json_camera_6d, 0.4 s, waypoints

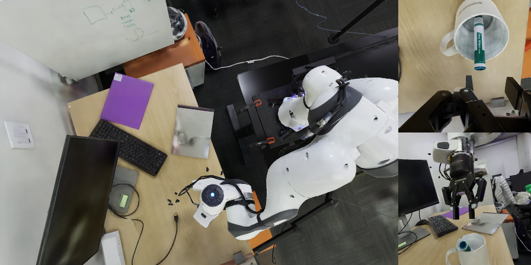R 68 358 898, 7 47 88, 99 -12 -2, 45. Camera 1126, 0 -9 -100
{"arm": {"position": [0.068, 0.358, 0.898], "rotation": [-0.097, -0.875, 0.475, 0.993, -0.120, -0.018], "gripper": 0.045}}

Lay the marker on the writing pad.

{"arm": {"position": [0.065, 0.363, 0.908], "rotation": [-0.171, -0.865, 0.471, 0.983, -0.185, 0.018], "gripper": 0.045}}
